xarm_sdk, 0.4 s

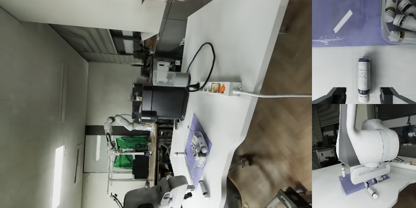R 443 135 75, 13 -1 -99, -5 -100 1, 40. Camera 44 -495 315, 88 46 -11, -8 -9 -99
arm.set_servo_cartesian([443.4, 135.1, 74.9, 179.7, -7.7, -2.9])
arm.set_gripper_position(435)

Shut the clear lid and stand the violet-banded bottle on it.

arm.set_servo_cartesian([436.7, 135.5, 79.4, 179.7, -8.8, -4.2])
arm.set_gripper_position(453)
